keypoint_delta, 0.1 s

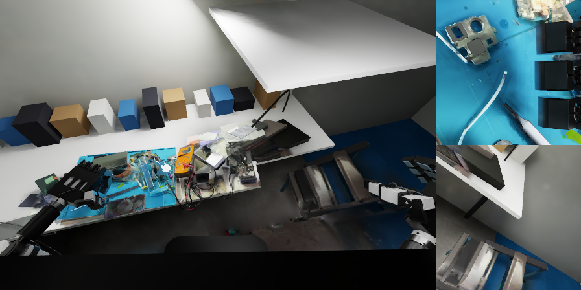R 490 491 260, -21 76 62, -97 -11 -20, 114, tips -112 -40 144, -161 -174 131, -136 -196 131, -110 -215 123. L -455 732 325, -9 99 -9, -38 5 92, 27, tips -113 69 128, -100 101 127, -75 119 126, -52 136 120. Base. Camera 760, 1 78 63, 100 -1 0

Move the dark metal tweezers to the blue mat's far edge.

R500500500500500500500500500t500500500i500500500m500501500r500501500 L496501510515500492506501512t500502498i507491495m506491495r506491495 B500500500
